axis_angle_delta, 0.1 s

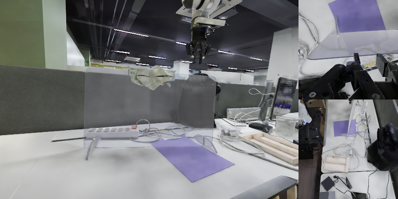R 573 -168 470, -11 6 -99, 32 95 2, 34. Camera 53 327 330, 91 -40 -12, -39 -92 5

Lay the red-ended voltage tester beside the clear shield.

position: -2.0 -3.8 -0.5; rotation: -0.83 -0.44 0.36 2.6
